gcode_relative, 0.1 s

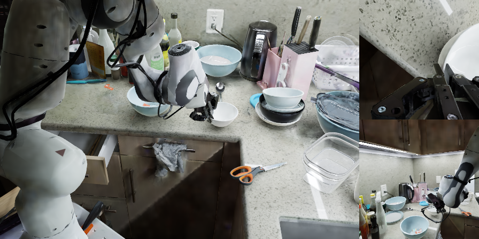R 632 -47 56, 40 -9 -91, 89 -21 41, 5. Camera -208 -515 766, 65 47 -60, 58 -81 0

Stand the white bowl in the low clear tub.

G91 G1 X-0.6 Y-1.5 Z4.9 A0.0 B0.0 C0.0 S0.0
